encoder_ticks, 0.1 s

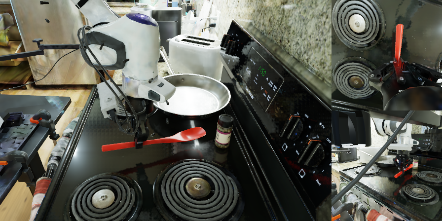R joints -9 25 -1 -119 -5 140 -26, 560 -106 54, -8 -4 -100, -33 94 -1, 15. Camera 657 -637 521, -3 83 -55, 100 4 1
1945,2329,2038,692,1993,3645,1748,15

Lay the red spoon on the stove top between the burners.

1927,2364,2044,676,2007,3711,1727,0
